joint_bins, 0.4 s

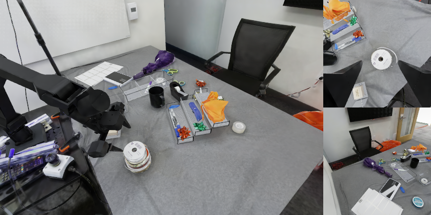R joints -52 115 95 -39 -13 1, 344 -370 170, 49 -25 -84, -70 -68 -21, 86. Camera 271 -740 606, 40 63 -66, 82 -58 -5

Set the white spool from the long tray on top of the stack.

done
